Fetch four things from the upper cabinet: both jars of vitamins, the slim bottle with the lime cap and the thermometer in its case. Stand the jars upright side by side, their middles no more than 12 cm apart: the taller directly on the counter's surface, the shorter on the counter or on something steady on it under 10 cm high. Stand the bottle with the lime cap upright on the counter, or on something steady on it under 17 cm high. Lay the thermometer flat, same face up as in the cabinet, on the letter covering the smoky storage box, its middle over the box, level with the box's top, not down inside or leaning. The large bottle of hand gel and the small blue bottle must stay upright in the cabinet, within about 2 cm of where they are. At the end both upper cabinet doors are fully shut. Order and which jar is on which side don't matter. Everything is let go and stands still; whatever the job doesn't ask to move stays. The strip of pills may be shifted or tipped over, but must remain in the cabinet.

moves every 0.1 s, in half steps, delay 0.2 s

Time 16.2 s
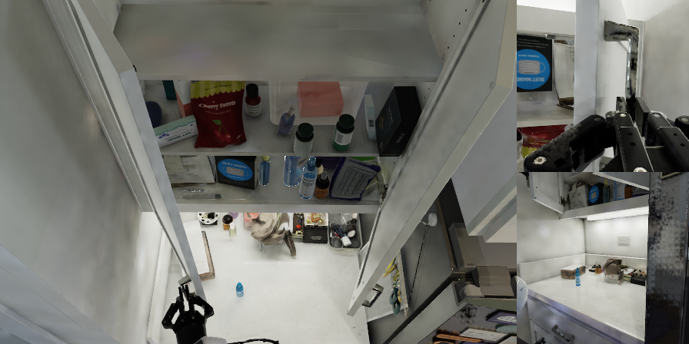C555 R455773343473520594404501472013e541825211

R500504500492500501516
R500504500494500500507
hold
hold
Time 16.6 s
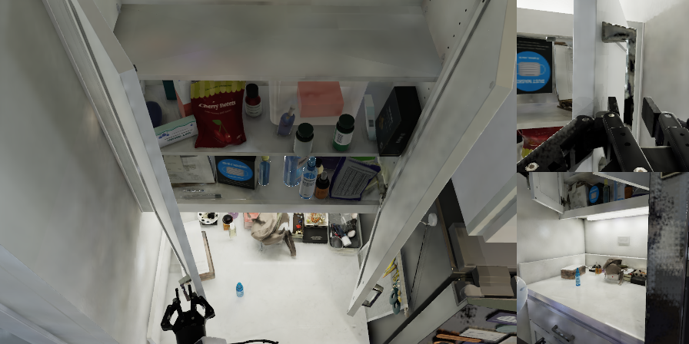C555 R455773343473521594404500473029e541825211

R497500503
R498500505
R497500503
hold
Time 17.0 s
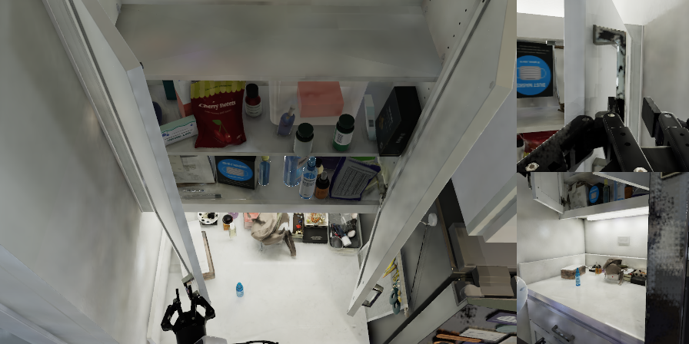C555 R455773343473523594404500473029e541825211

hold
hold
hold
hold
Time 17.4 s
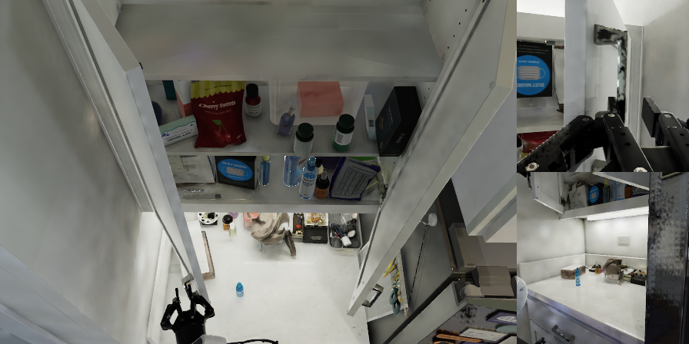C555 R455773343473523594404500473029e541825211

hold
R508500480
R513500459
R523500430
R531504405
R548500410499498498500
R560496425
R588482467496494495500
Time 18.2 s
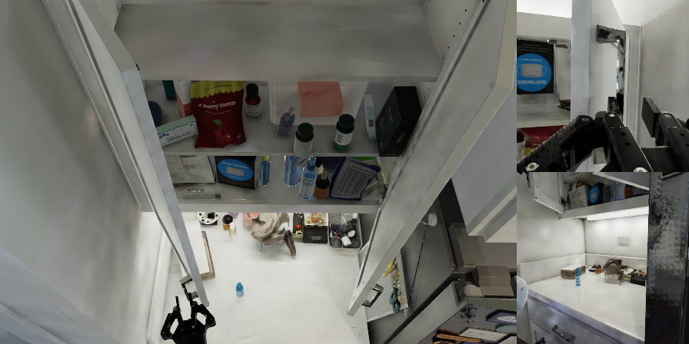C555 R457772333474523594404501473029e544828208

R609472507495492493500
R631458543495490493500
R641448563495490493500
R642440578495494493500
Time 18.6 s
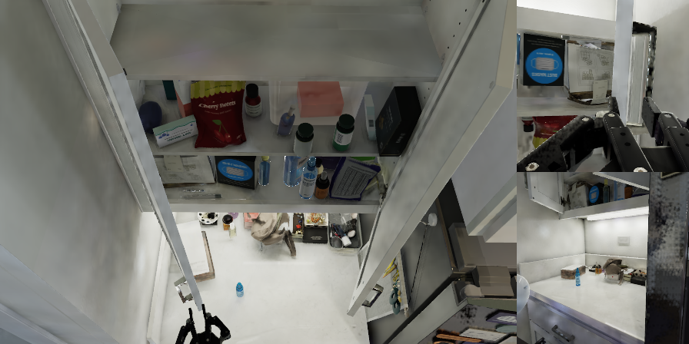C555 R469767330473523593404504472029e549831206

R637436588497496492500
R630434599500502494500
R627432609502506495500
R622432617503510497540
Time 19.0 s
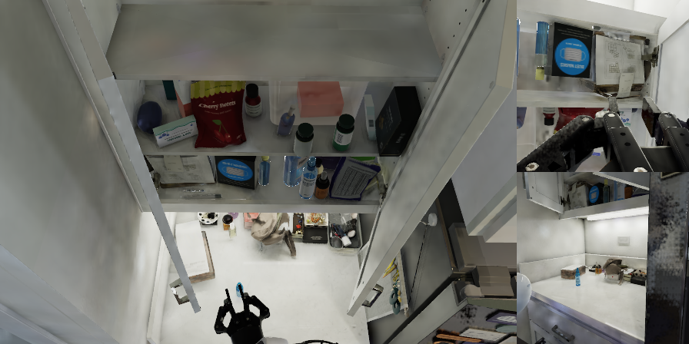C555 R495756341472524593405506470029e556827211

R618430625506514500540
R615428632511518500540
R613428639513522501536
R613428646514526503527
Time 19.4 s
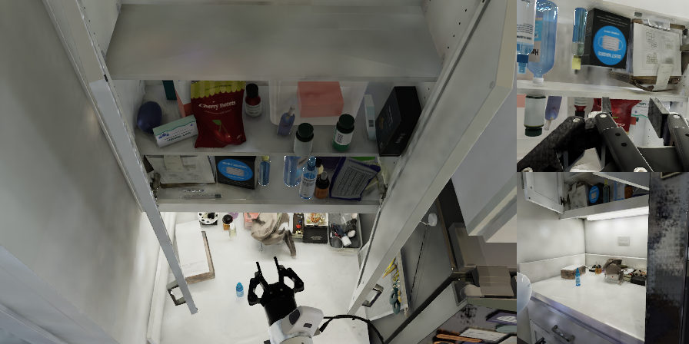C555 R512748355477523595403507475046e557822219

R615428649516530503518
R612428655518532504509
R611428657518534504500
R608430660521536505500
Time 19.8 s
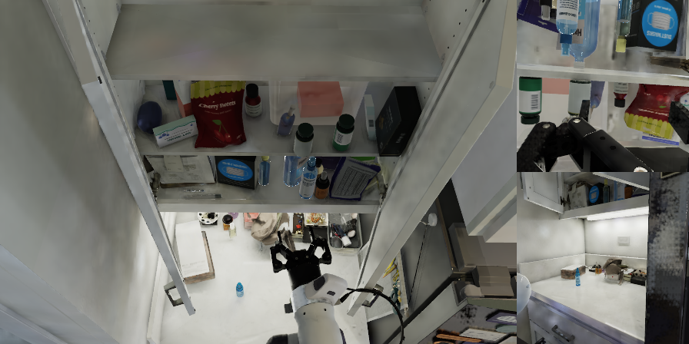C555 R530739374489517598401506487077e553814230

R604430662522538507500
R600432666524538506500
R595434672524538506500
R579442667521530505500
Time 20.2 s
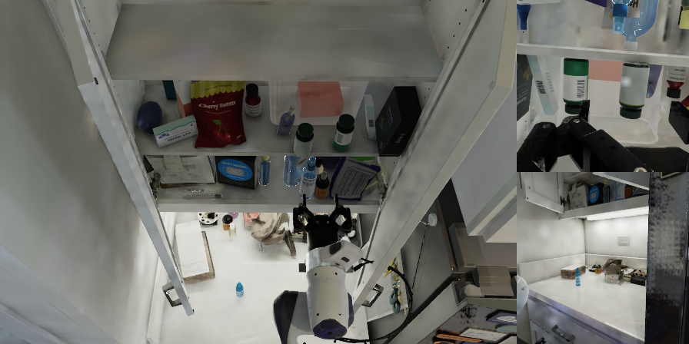C555 R548730398508507599400504507077e546807249

R563450660518522504500
R541458630516514503500
R522464601511508502500
R506468562510504503500
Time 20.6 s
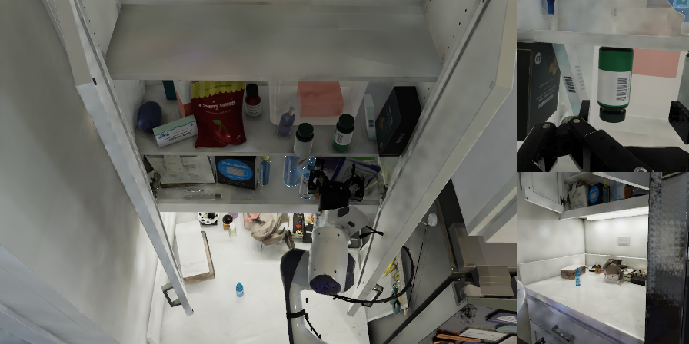C555 R560726420521502598402502521077e542805270

R499472532509502501500
R494478513507500502500
R496484506
R495490504
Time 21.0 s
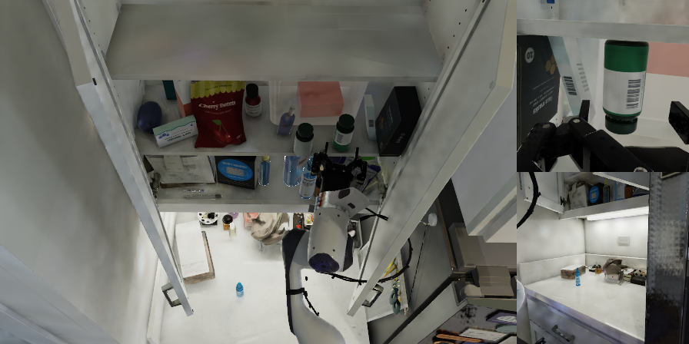C555 R561723427522499597403502522077e541806281

R496494506
R494498507
R494500507
R493500505
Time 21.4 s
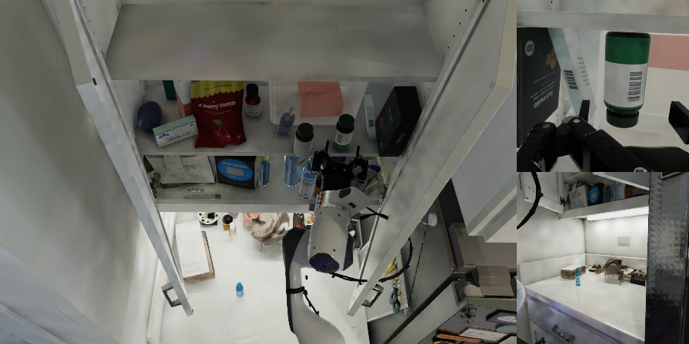C555 R562722427522498597403501523077e541806282

R496498501
hold
hold
hold
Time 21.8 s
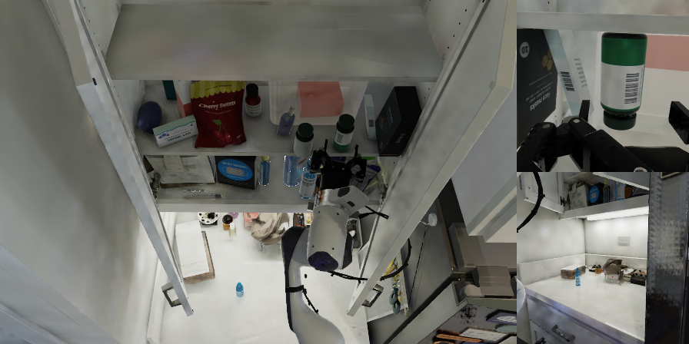C555 R561722428522498598402500522077e541807283

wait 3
R504502518502502499500
R511502536
R516502556502504499500
R519498570
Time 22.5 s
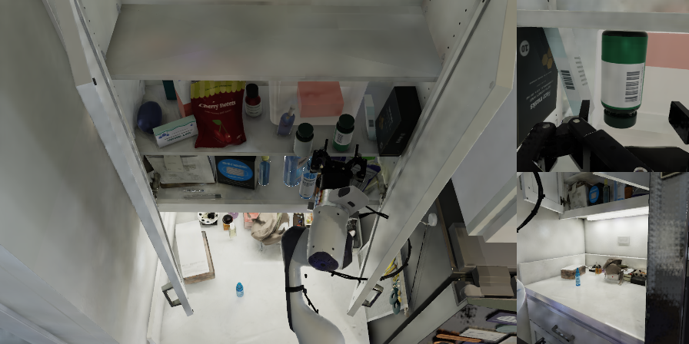C555 R561722429522497597403500522077e541807285

R517494570
R520490567502504495500
R517490545500504494500
R513492525498504494500
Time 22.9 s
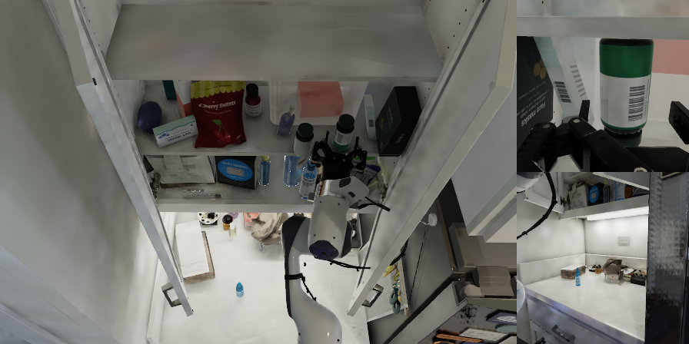C555 R563723438522496597403497522077e541810294

R512492508496502495500
R512494498496502495500
R513496495496502495460
R514500497494502496460
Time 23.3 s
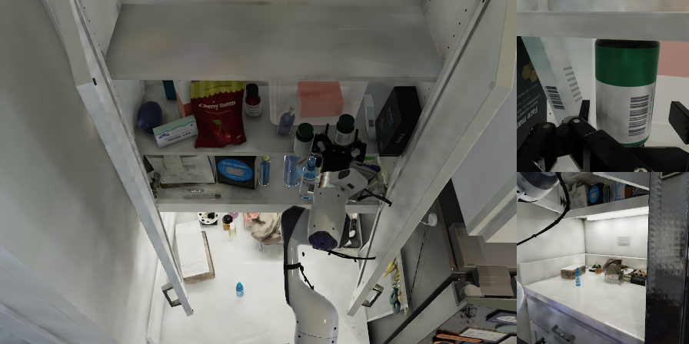C555 R563722442523494597403498523077e541813301

R510504498495502498460
R504504500497502499460
R501504502499500498460
R499504503500500500460
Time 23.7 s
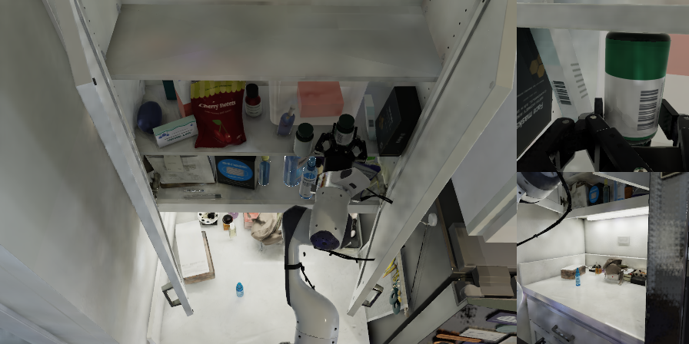C555 R565721441524496597403500524050e541814302

R499504503500500500460
R499504503500500500460
R499504503
hold
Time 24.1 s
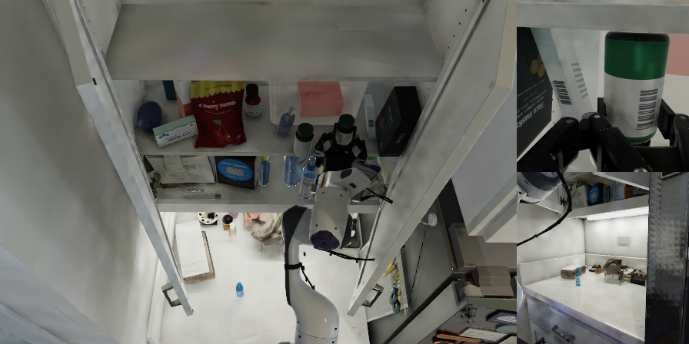C555 R565721441524496597403500524050e541814302

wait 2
R498496494
R495490487
R495490487
R497490486
R497490486
R499490485
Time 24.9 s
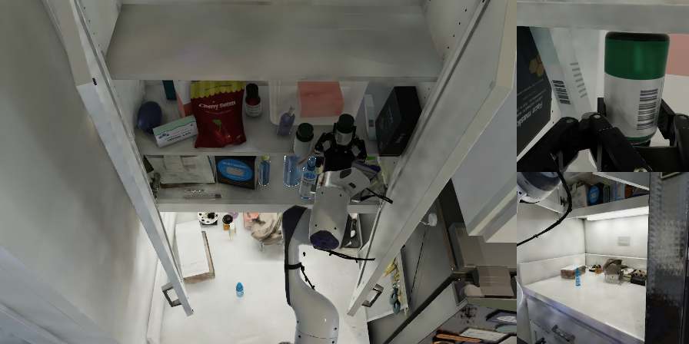C555 R564721441524496597403501524050e541814302

R499490485
R500490487
R500490487
R500492487
R499494492
R499498496
hold
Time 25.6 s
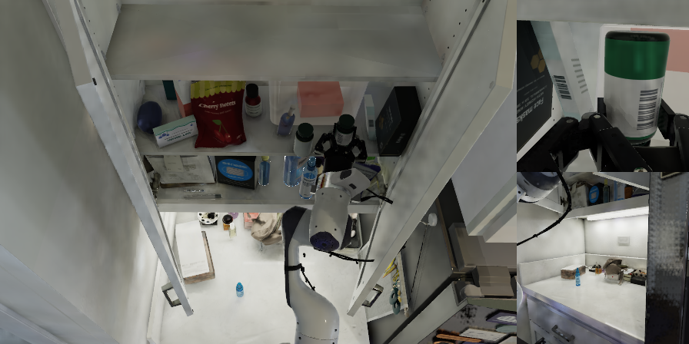C555 R564720439524495597403500524050e541813302

hold
hold
hold
hold
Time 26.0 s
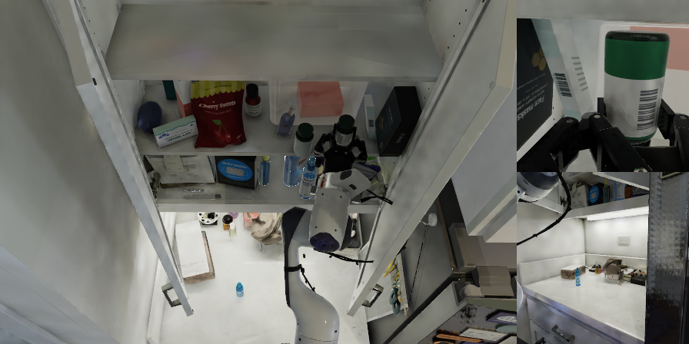C555 R564720439524496597403500524050e541813301

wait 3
R496500478
R490498455
R482494423
R477492398
R462500386499498503490
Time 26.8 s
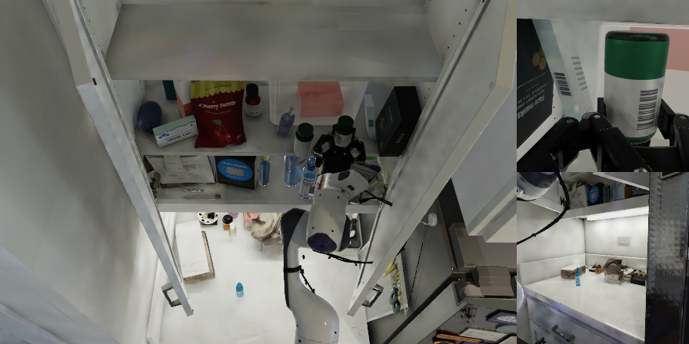C555 R563719437525496597403501525050e541812298

R448512387
R417530413494500502490
R391546442492502503490
R370574465492502503490
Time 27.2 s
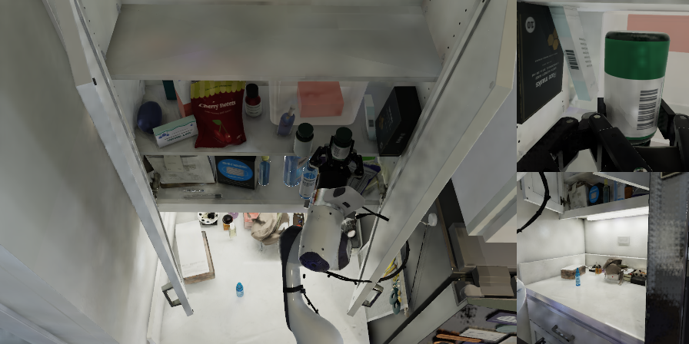C555 R558716421528495596404500528050e540806281

R360592479492504503490
R367618485494502502490
R377634484
R390650479
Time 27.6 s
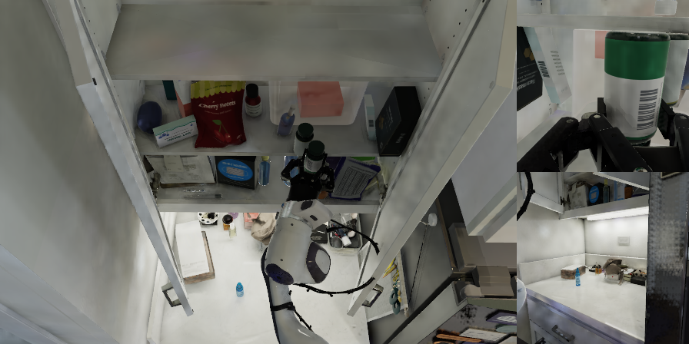C555 R540724419530497595405500530050e539805272

R399662475496498500490
R409672472497496499490
R412676471497494499490
R419680470499490498490
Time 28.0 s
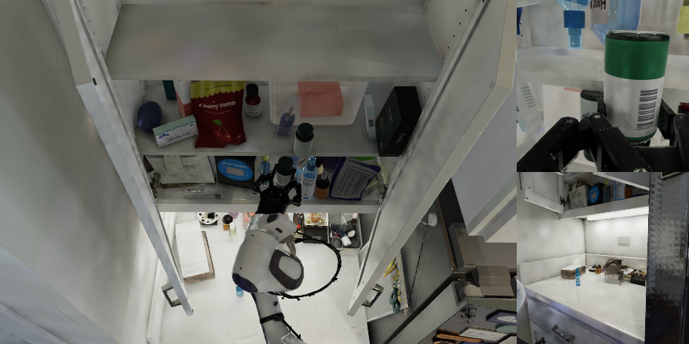C555 R522744419531499595405499531050e537805263

R421682471501488497490
R428684471501488497490
R430686472499488498490
R432684472500486500490
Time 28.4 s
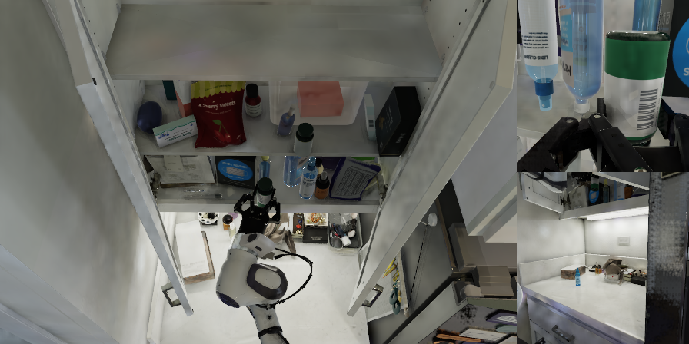C555 R509769418528498596404500528050e535805255

R434682471500486500490
R434680467500486500490
R436680464500488500490
R435678458500488500490
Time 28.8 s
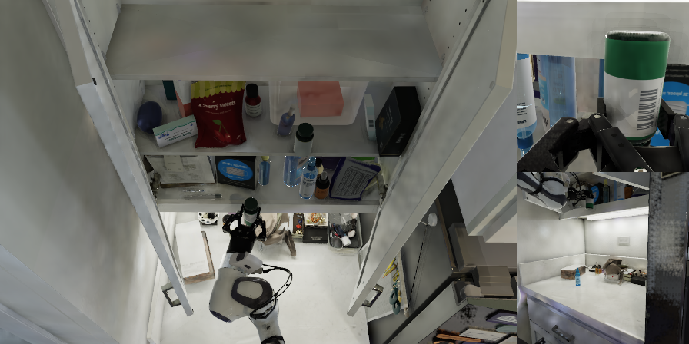C555 R497799416522497598402500522050e533806250

R436674453502490499490
R435670445501492497490
R433666439501492497490
R431664434502492499490
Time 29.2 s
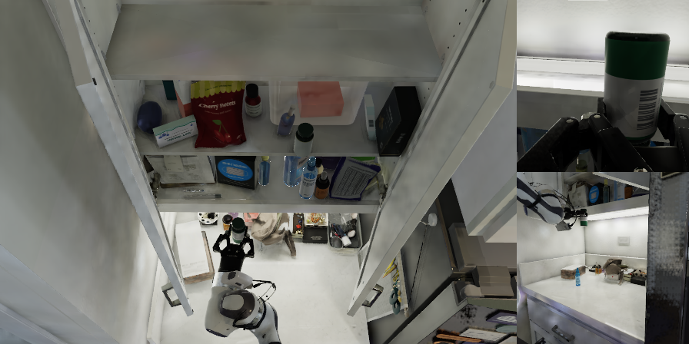C555 R488822412516497599401500516050e531806249

R428662433502492499490
R429662428501492497490
R427662424499492498490
R426658421499494498490
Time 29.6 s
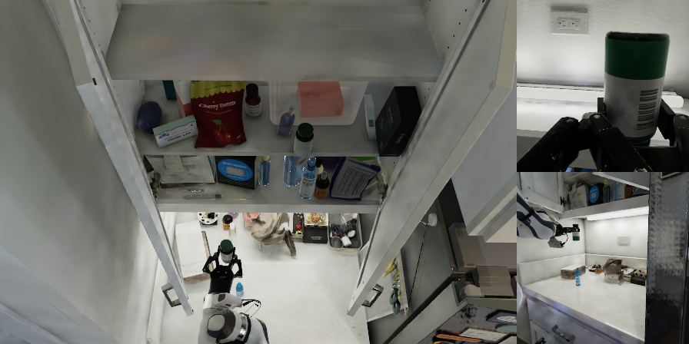C555 R475849402511496599401499511050e529807249

R426656416499494498490
R426654410499494498490
R429654407
R432650402496498500490
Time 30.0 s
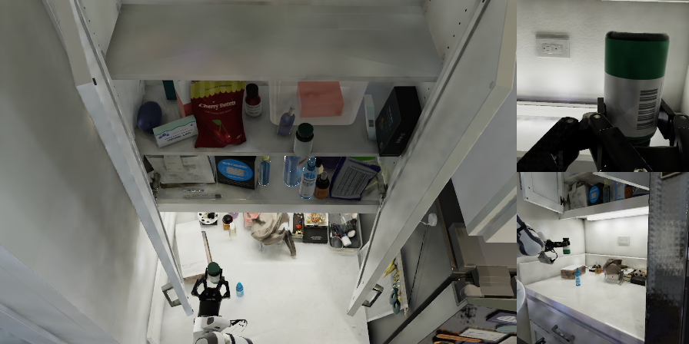C555 R462870389506494600400500506049e527806255

R433648399496498500490
R441646409493500498490
R451646418493500498490
R469654445491504499490
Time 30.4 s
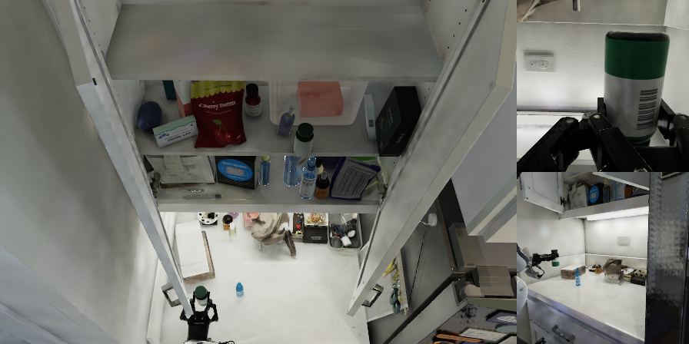C555 R451888374502493600400499501049e521807269

R484664468491504499490
R491646488492504496490
R496628501492506496490e445580652
R500588506494506496490e464560605
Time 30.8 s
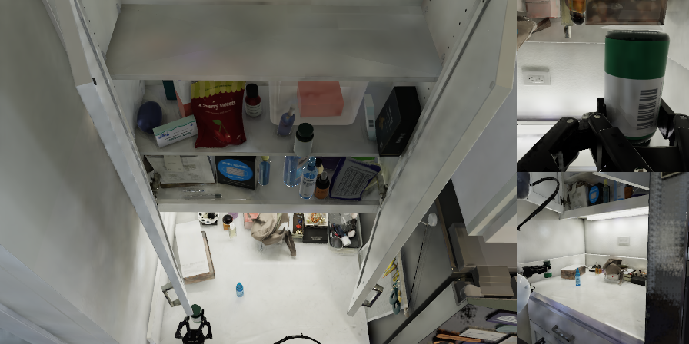C555 R447904366501493600400499500049e515811286

R500554504495506498490
R500528504495504498490
R501512504
R505504502
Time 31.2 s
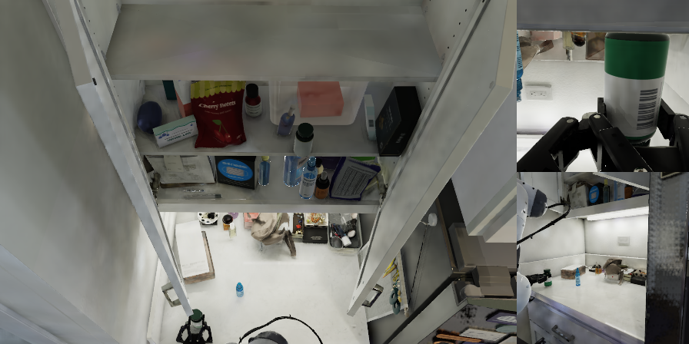C555 R446917366502495600400499502049e509819301

R507506502
R507506502
R506506500
R504506499
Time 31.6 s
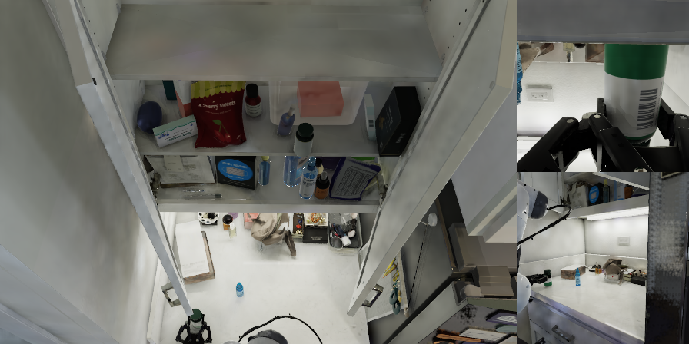C555 R446917367503496600400498502049e509820302

R503506497
R501504497
R501502497
R501502497
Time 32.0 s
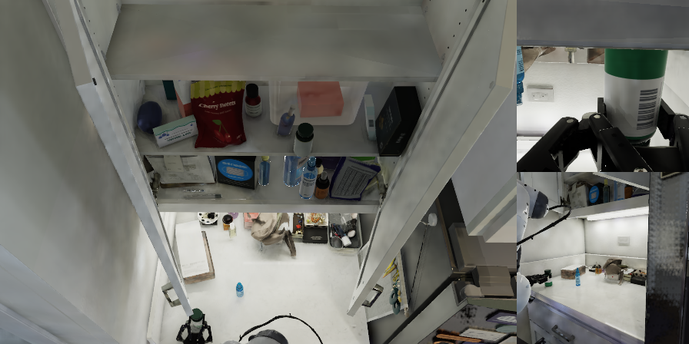C555 R446918367503496600400500503049e509820303

R501502497
hold
hold
hold
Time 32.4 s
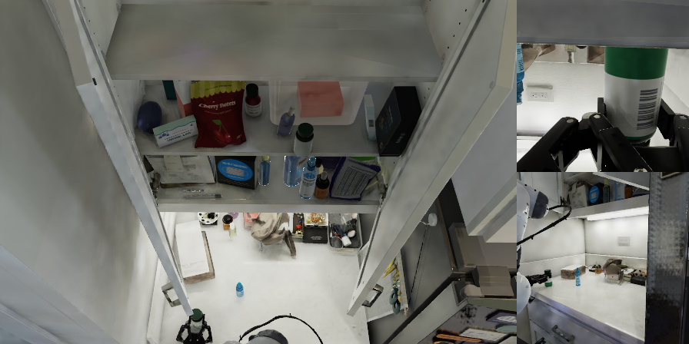C555 R446918367503496600400500503049e509820303

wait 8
R502502499500500500528
R502502499500500500528
R502502499500500500528
R500496500503500501520
R497492503503500501512
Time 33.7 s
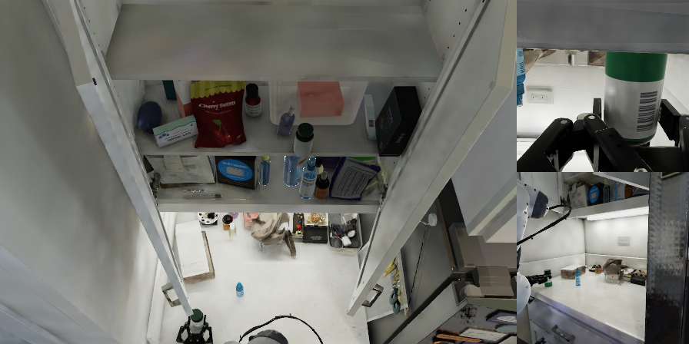C555 R447919366503498600400501503061e509820302

R497492503
R497492503
R497492503
R497492503
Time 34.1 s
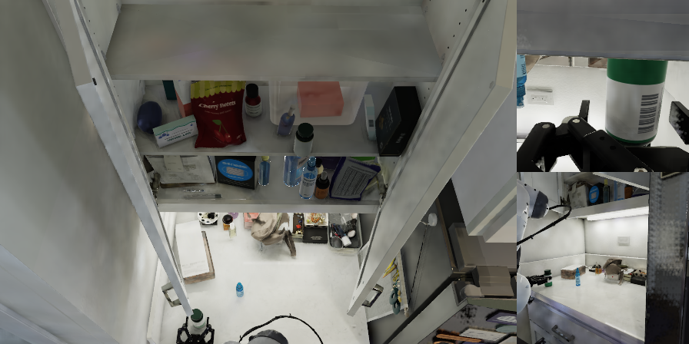C555 R447919366503498600400501503077e509820302

R497492503
R497494503
R499496503
hold
R499472492
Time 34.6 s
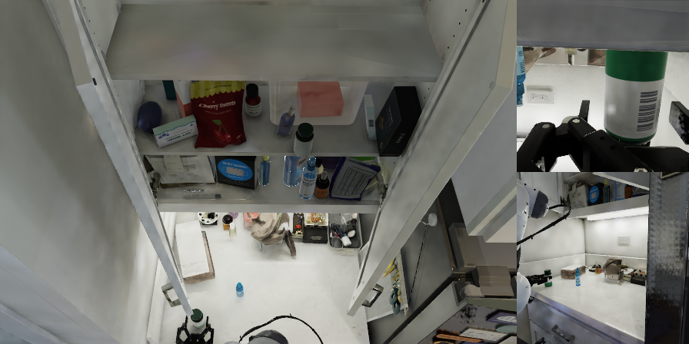C555 R447918366503497600400500503077e509819302

R499446481
R502414476502502499500
R509392471
R525374493500506496500
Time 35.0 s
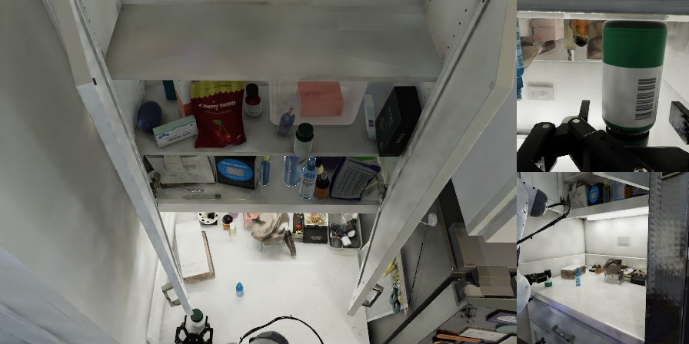C555 R446914366503496600400499503077e510818299

R541362513504512492500
R560344535505518492500
R571334548505520490500
R576326551502520493500
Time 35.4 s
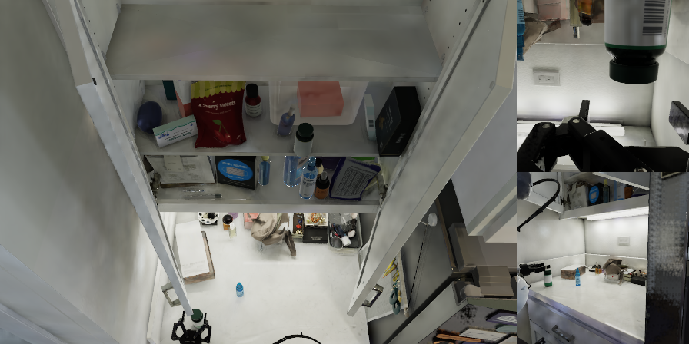C555 R449894367510495599400499510077e518809277

R580318549500518494500
R584318544499514496500
R587322538497512497500
R590328529493508498500
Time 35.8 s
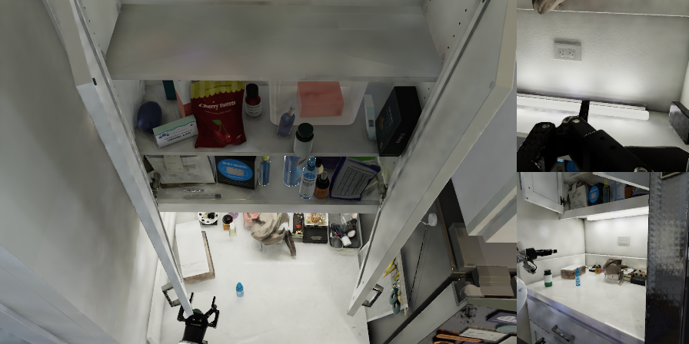C555 R460869376520492598402501520077e525807252

R590336524490506502500
R590340520486502503500
R592344517484498504500
R589346516484496504500
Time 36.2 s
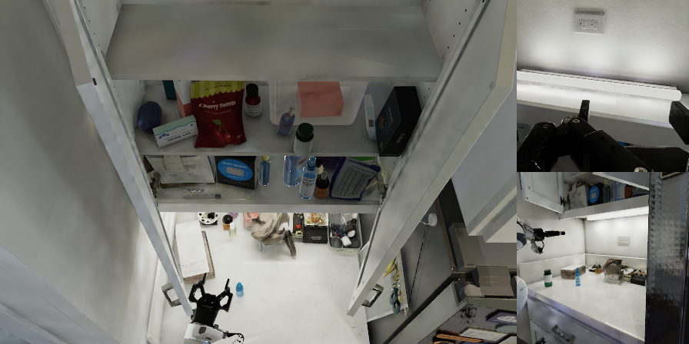C555 R475842382526494596403500526077e534811235

R588348519486494503500
R581348523485494501500
R575348530487494500500
R568346539489496500500e518492519
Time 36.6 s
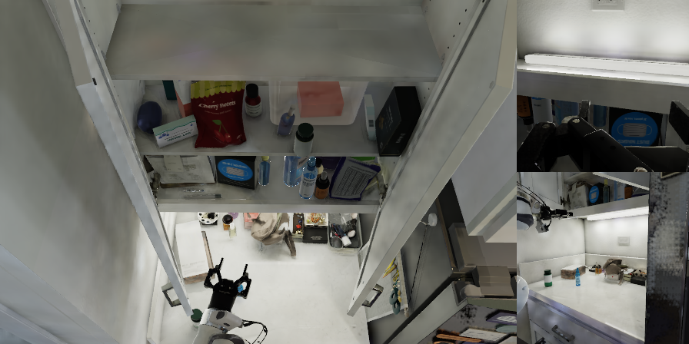C555 R491816385526499597403499526077e541814227

R562344546489496500500e511482534
R558342553491496499500
R556340560493496498500
R553338570493498498500
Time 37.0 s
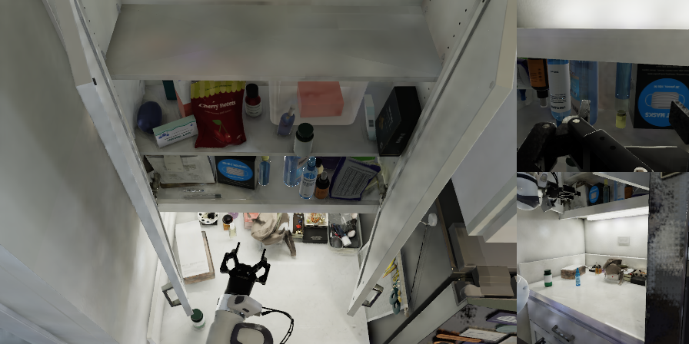C555 R504791387527502596404498527077e545814227

R547338576495498498500
R542334580494498496500
R540332585496498495500
R541328587
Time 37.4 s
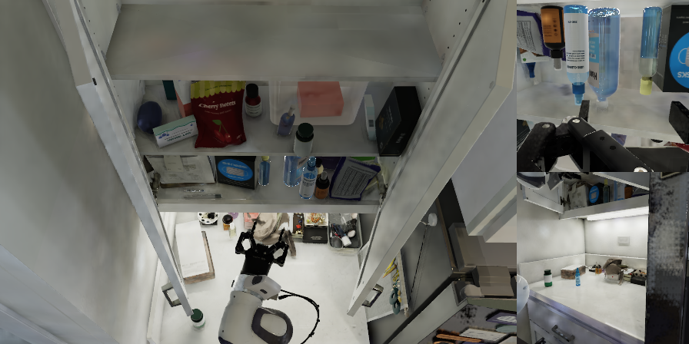C555 R515769391528503596404498528077e546812233

R541328589497502497500
R540334592497504497500
R536340598498504494500
R531372614498502494500
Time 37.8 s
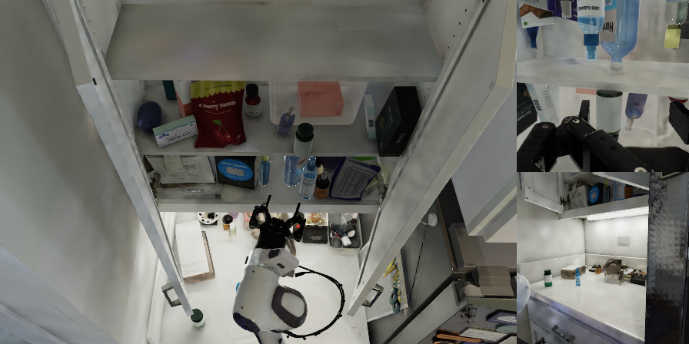C555 R526741400529502596404498529077e545807249

R528400628
R518438623
R507464612
R493478579
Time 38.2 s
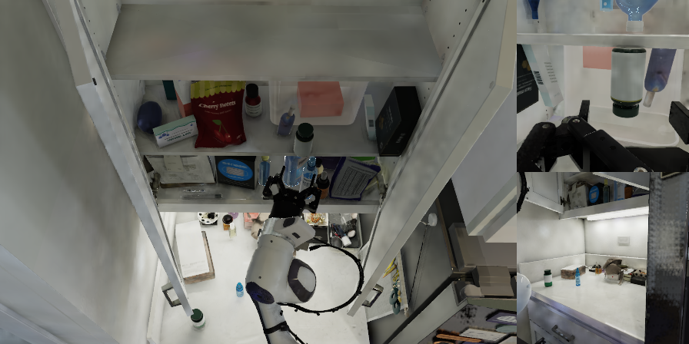C555 R534725412530503595405498530077e541805266

R487484552
R485488529
R490492519
R491496516
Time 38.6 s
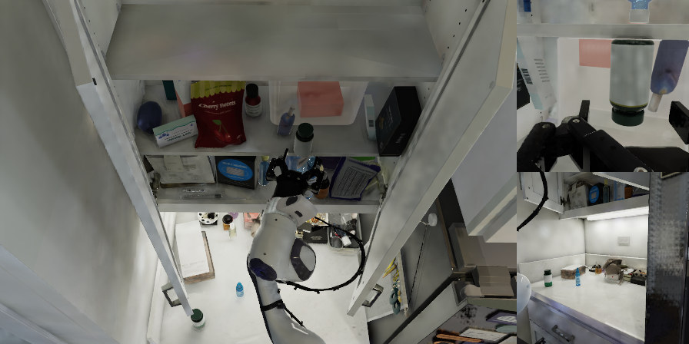C555 R534723420531502595405499531077e538805277

R491500516
R491504516
R494504513
R496504508
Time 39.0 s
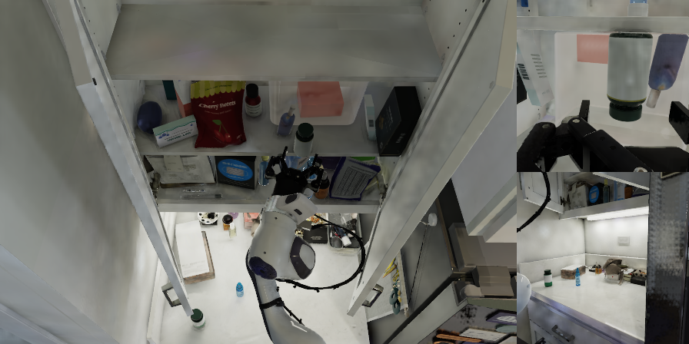C555 R533722421530502595405500530077e537806279

hold
hold
R502500495
R502500495
